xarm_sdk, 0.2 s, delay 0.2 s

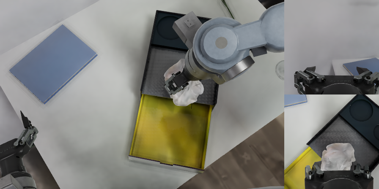R 366 -212 115, 21 1 -98, 1 -100 -1, 71. L 537 206 107, 95 -14 -28, -15 -99 2, 103. Camera 135 63 931, 30 -20 -93, -56 -83 0
right.set_servo_cartesian([365.8, -212.2, 115.0, -179.5, -12.0, 0.2])
right.set_gripper_position(583)
left.set_servo_cartesian([537.4, 205.7, 106.8, 176.8, -73.8, -5.3])
left.set_gripper_position(850)

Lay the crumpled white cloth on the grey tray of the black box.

right.set_servo_cartesian([394.4, -234.9, 97.9, -179.8, -12.1, -0.1])
right.set_gripper_position(456)
